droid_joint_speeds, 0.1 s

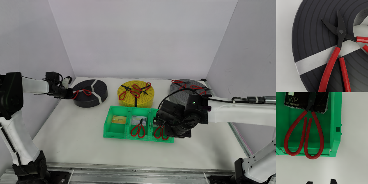R joints 67 88 68 -60 19 69, 171 -146 134, 36 3 -93, -6 -100 -5, 17. L joints 10 107 65 -7 10 11, 471 455 75, 65 -6 -76, -9 -100 0, 8. Camera -170 7 662, 76 1 -65, 2 -100 1

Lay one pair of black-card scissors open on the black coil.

[0.00, 0.00, 0.00, 0.00, 0.00, 0.00, 0.83, 0.00, 0.03, 0.00, 0.00, 0.02, -0.01, 1.00]
